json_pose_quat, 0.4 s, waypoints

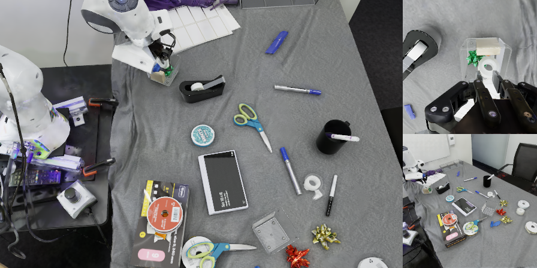R 363 226 125, 16 25 -96, -85 53 0, 25. Camera 448 -536 1046, 3 45 -89, 100 -7 0
{"arm": {"position": [0.363, 0.226, 0.125], "rotation": [0.131, -0.478, 0.865, 0.073], "gripper": 0.025}}

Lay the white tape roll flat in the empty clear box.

{"arm": {"position": [0.375, 0.247, 0.051], "rotation": [0.129, -0.474, 0.868, 0.069]}}
